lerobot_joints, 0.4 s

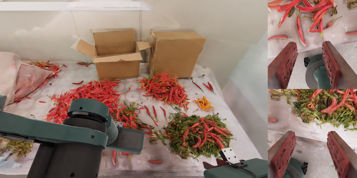R joints 53 70 123 143 23 -69 -47, 533 -226 141, 48 11 -87, 21 -98 0, 34. L joints -87 103 32 -103 -124 48 -84, 580 58 142, 21 -2 -98, -15 -99 -1, 27. Base. Camera 426 0 559, 70 2 -71, 2 -100 -1
{"right_j1.pos": 52.7, "right_j2.pos": 69.5, "right_j3.pos": 123.4, "right_j4.pos": 143.0, "right_j5.pos": 22.7, "right_j6.pos": -68.8, "right_j7.pos": -46.8, "right_grip.pos": 40, "left_j1.pos": -87.0, "left_j2.pos": 103.3, "left_j3.pos": 32.2, "left_j4.pos": -102.9, "left_j5.pos": -124.0, "left_j6.pos": 47.6, "left_j7.pos": -84.2, "left_grip.pos": 32, "forward.pos": 0.0, "left.pos": 0.0, "turn_left.pos": 0.0}

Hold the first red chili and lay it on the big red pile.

{"right_j1.pos": 52.7, "right_j2.pos": 69.5, "right_j3.pos": 123.4, "right_j4.pos": 143.0, "right_j5.pos": 22.7, "right_j6.pos": -68.8, "right_j7.pos": -46.8, "right_grip.pos": 38, "left_j1.pos": -87.0, "left_j2.pos": 103.3, "left_j3.pos": 32.2, "left_j4.pos": -102.9, "left_j5.pos": -124.0, "left_j6.pos": 47.6, "left_j7.pos": -84.2, "left_grip.pos": 31, "forward.pos": 16.9, "left.pos": -9.5, "turn_left.pos": 0.0}
